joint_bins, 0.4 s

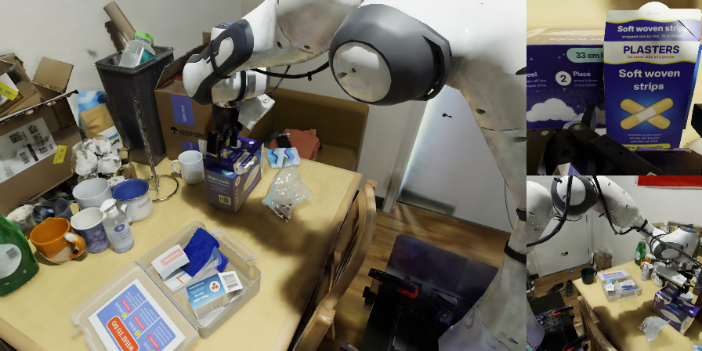R joints 8 39 -31 -93 28 131 -38, 683 -209 164, 11 1 -99, -7 100 0, 89. Camera 214 420 673, 39 -70 -60, -88 -48 0

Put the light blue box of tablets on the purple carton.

157 98 119 96 104 133 127 217
